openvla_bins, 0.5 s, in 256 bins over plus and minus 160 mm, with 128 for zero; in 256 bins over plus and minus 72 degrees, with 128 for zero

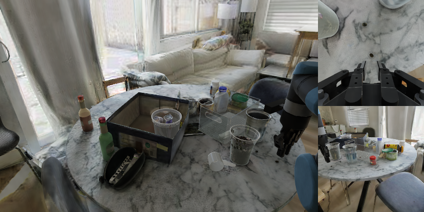R 430 153 675, 3 89 46, 89 -23 40, 21. Camera 520, -3 -89 -46

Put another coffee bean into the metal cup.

126 144 143 128 128 128 63
